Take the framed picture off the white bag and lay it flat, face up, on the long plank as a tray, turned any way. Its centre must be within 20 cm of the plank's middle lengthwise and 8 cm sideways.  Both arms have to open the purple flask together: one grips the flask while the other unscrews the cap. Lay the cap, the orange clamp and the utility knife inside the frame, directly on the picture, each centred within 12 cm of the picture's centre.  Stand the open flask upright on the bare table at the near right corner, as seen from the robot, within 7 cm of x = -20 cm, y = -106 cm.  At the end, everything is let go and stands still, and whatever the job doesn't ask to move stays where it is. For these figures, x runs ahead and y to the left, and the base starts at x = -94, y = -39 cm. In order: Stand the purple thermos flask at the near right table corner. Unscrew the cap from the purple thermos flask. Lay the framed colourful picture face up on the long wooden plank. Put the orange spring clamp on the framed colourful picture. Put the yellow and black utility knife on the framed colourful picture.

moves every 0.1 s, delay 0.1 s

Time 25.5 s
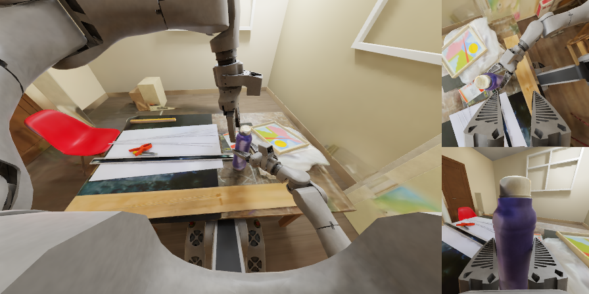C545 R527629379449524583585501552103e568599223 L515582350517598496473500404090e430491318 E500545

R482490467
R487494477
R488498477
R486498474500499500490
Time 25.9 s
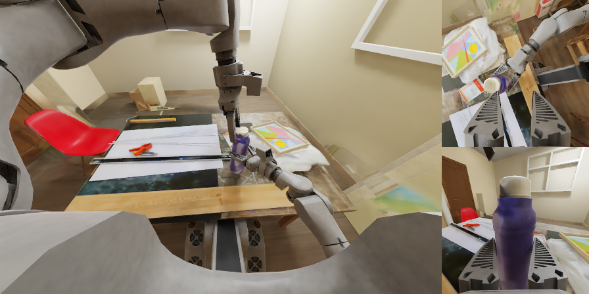C545 R522627370450525583586501552103e567597215 L515582350517598496473500404090e430491318 E500545

R483496472
R487496477
R492497486
R494497489
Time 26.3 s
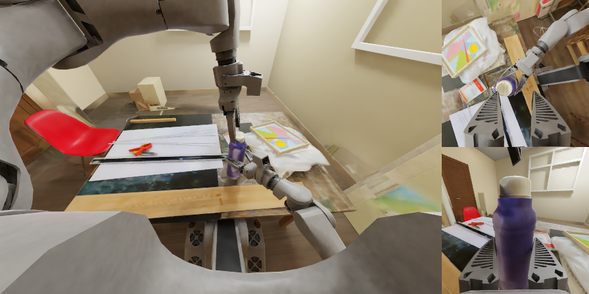C545 R516627360449525582585502553103e566593206 L515582350517598496473500404090e430491318 E500545

R493496489
R492495488
R494495491
R495496493
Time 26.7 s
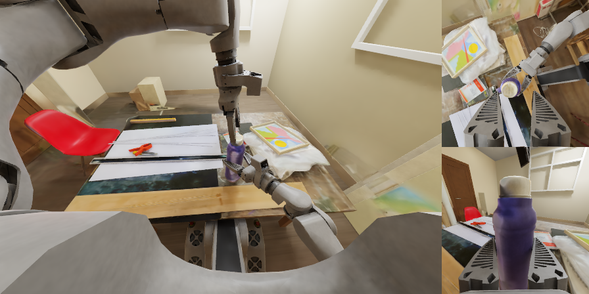C545 R514627357449525582585501553103e566591203 L515582350517598496473500404090e430491318 E500545

R495496494
R496495494
R496495494
R496495495
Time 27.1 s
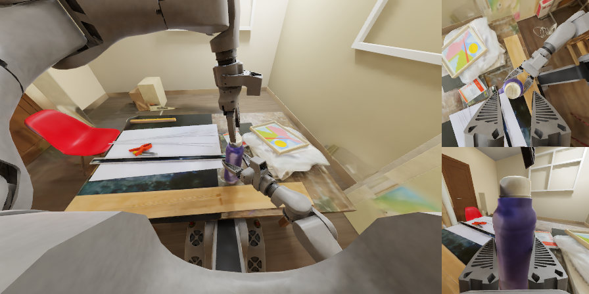C545 R513627354449525582585501553103e565590201 L515582350517598496473500404090e430491318 E500545

R496496495500499501490
R497495497
R498496498
R499498499
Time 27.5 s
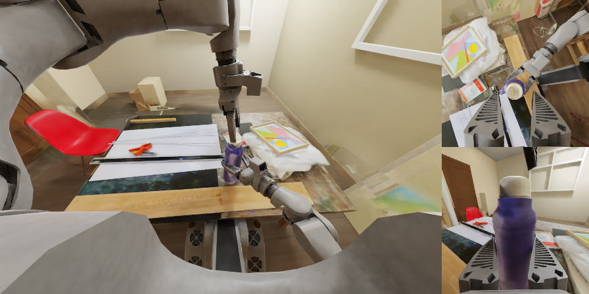C545 R512626354448525582585501553103e565590200 L515582350517598496473500404090e430491318 E500545

R499498499
R499498498
R500498499
hold
hold
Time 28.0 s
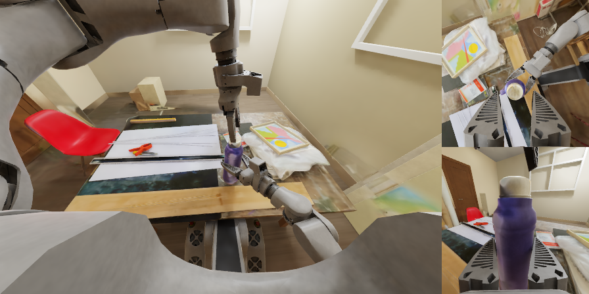C545 R511626353448525582584502553103e565590200 L515582350517598496473500404090e430491318 E500545

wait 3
L500502500501505501500
L500503500501510501500
L500503501502515501500
L501503500502517501500
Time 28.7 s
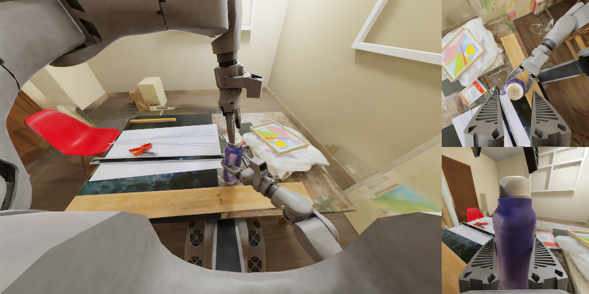C545 R512626353448525582585502553103e565590200 L514584350515599495460501408090e431489317 E500545

L501503500502518501500
L501503500502519501500
L502503500502519501500e508486496
L502502500502519501500e509487496
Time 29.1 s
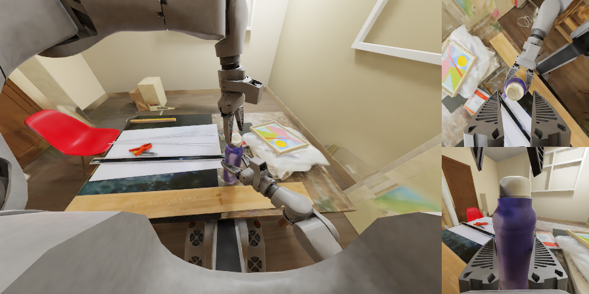C545 R512626353448525582585502553103e565590200 L514586350511599494438502422090e433486316 E500545

L503501502503519501500
L502503502503519501500
L500505501502518502500
L500504501502518502500e511491497
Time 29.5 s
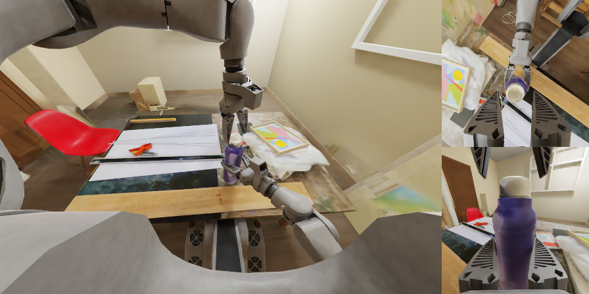C545 R512626353448525582585502553103e565590200 L515588351508599494419503441090e436483315 E500545

L500503501503518501500
L502502502503518501500
L501503502502512501500e511491497
L500505500501511501500e513489496
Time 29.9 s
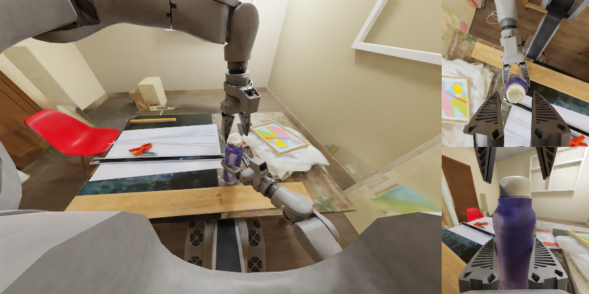C545 R512626353448525582585502553103e565590200 L514590351505600495408502461090e439481315 E500545

L503500501502515500500
L502500500501512501500
L500503501502511501500e512492497
L500505501502514501500e515490495
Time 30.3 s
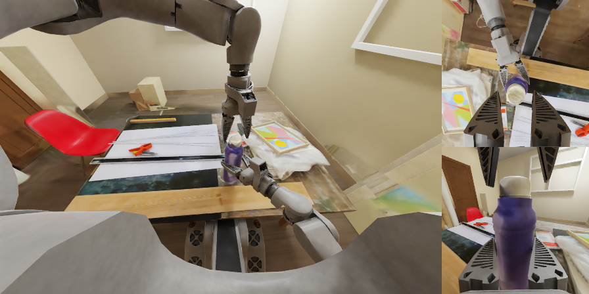C545 R512626353448525582585502553103e565590200 L514591351503600497403502477090e443479314 E500545

L503500501502512501500
L502501501502512501500
L501504501502515501500
L501504500501512500500e515491495
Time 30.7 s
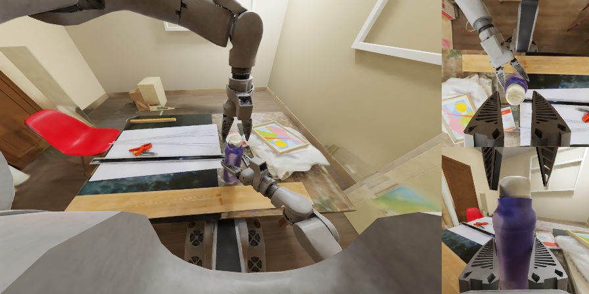C545 R512626353448525582585502553103e565590200 L515592352501600499400501496090e448477313 E500545

L502503500501510500500e518488492
L503498501502511501500
L502500500501507501500
hold
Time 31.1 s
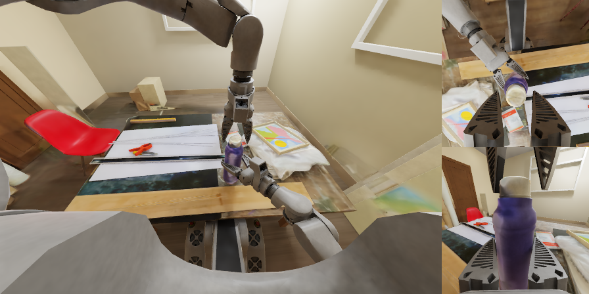C545 R512626353448525582585502553103e565590200 L515593352500600500400500509090e451475312 E500545

hold
hold
hold
L501500501500501500460
L501500500500501500460
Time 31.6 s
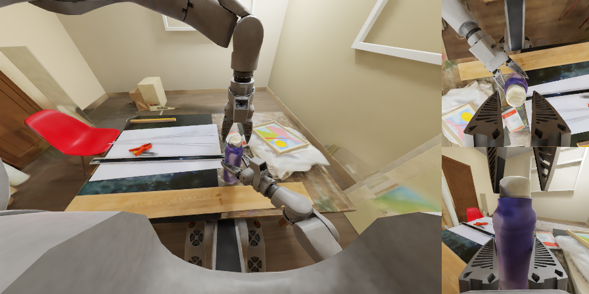C545 R512626353448525582585502553103e565590200 L515593352500600500400500509071e452475312 E500545

L500500500500500500460
L501500500500500499460
L501500500500500499460
L501499500500500500460
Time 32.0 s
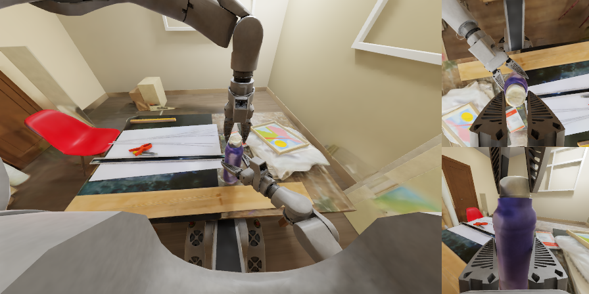C545 R512626353448525582585502553103e565590200 L515593352500600500400500510061e452475312 E500545

L501500500
hold
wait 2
L500499499500488500490
L500499499500476500490
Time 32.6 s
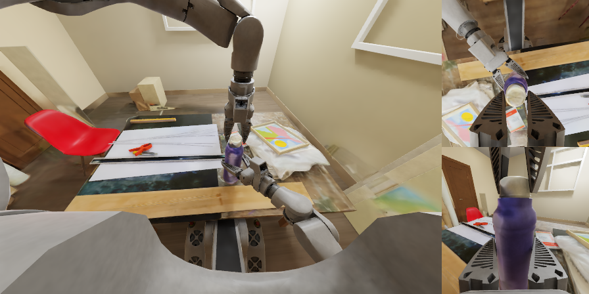C545 R512626353448525582585502553103e565590200 L516593352500600500400500504061e452474311 E500545

L500499500500471499490
L500499500500470499490e509483487
L500499500500470500490e512483486
L500498501501472501490
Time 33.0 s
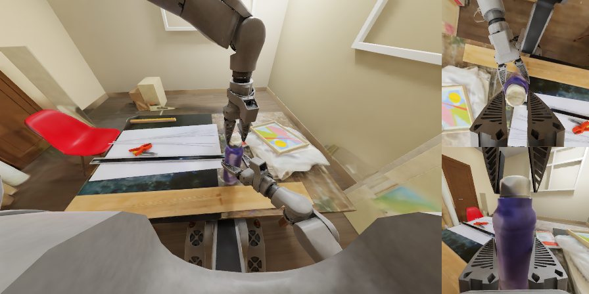C545 R512626353448525582585502553103e565590200 L515594351500600500406500467061e453470309 E500545

L500499501501471500490
L500499501501471500490
L499499501500471500490
L499499501500471500490
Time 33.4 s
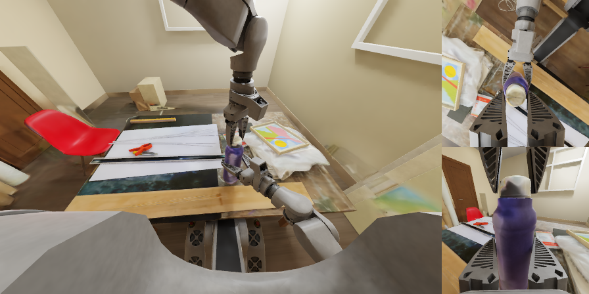C545 R512626353448525582585502553103e565590200 L515593351500600500431500428061e457467305 E500545

L500499501500471500490
L500499501501471501490
L499499501501475501490
L499499501500479500490
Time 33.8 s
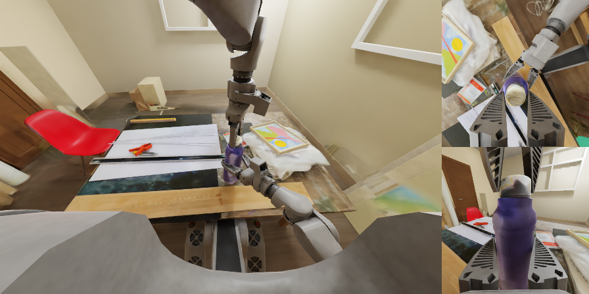C545 R512626353448525582585502553103e565590200 L515593351500600501464500407061e460467305 E500545

L499499501500480500490
L500499500500479500490
L500499500500479500490
L499499500500480500490
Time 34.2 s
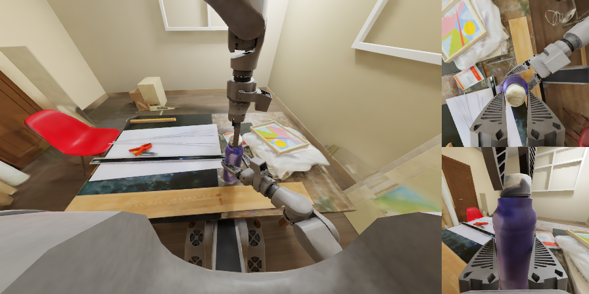C545 R512626353448525582585502553103e565590200 L515592350500600500493500400061e462468305 E500545

L499499500500480500490
L500499500500480500490
L500499500500480500490
L499499500500480500490e514498494
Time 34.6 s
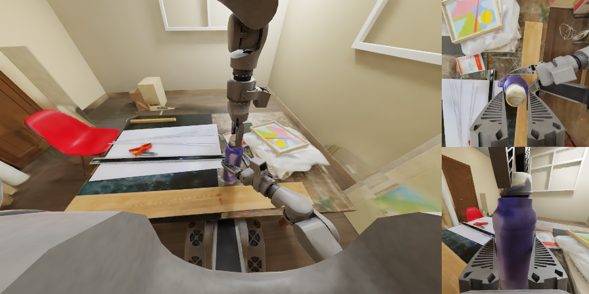C545 R512626353448525582585502553103e565590200 L515592350500600501518501402061e463469306 E500545

L499498500499480500490e519494489
R500498501 L501496501500480500490
R501498501 L502496501501480500490
L501496501501481500490
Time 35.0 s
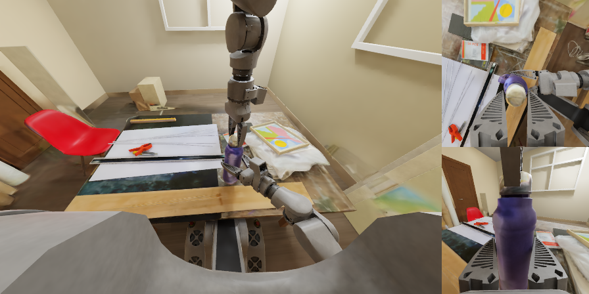C545 R511626353448525581584502554103e565590200 L515592350500600500550500413061e470468303 E500545

L501497501500489500490e516495488
L501498501e510497493
L502498500
hold
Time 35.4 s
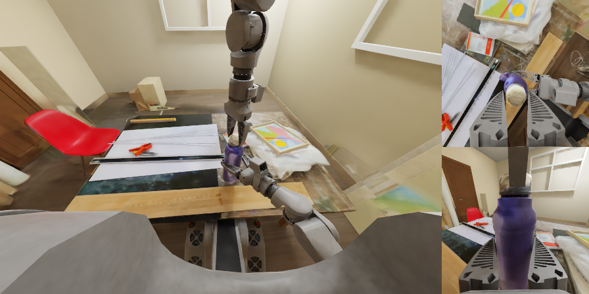C545 R512625353448525582585502553103e565590200 L515591350499600500558501418061e474467300 E500545

hold
hold
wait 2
L501494500
L501488500
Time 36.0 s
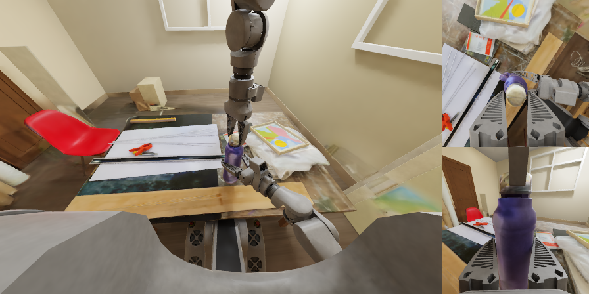C545 R512625353448525582585502553103e565590200 L516590350499600500558500419061e474467300 E500545

L500489500
L500489500
L500486500e506493489
L500486500e508493488
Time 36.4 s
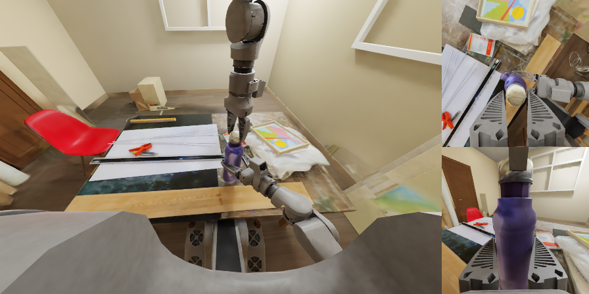C545 R511625353448525582584502553103e566589199 L516586350500600499558499419061e474465298 E500545

R509494495500502500490 L491484502501502501490
R518487491 L479482503
R528481486500504500490 L470476500501502500490
R531477481499504500490 L464472501501503500490e473478486
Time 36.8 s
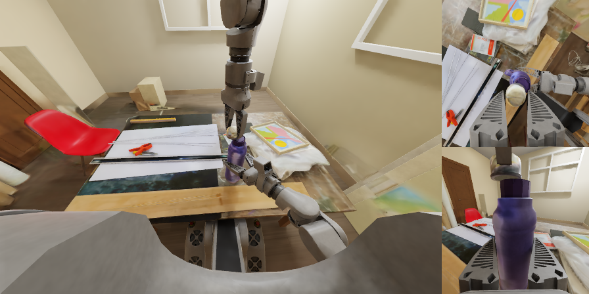C545 R516621351450524583586501551103e566587196 L511580350500600500557500417061e471462295 E500545

R534474477499505501490 L459467501e471478484
R536472476499505501490 L459464502501503500490
R537471475499505500490 L457464500500503500490
R537470476499505500490 L456466499500502500490e467484482
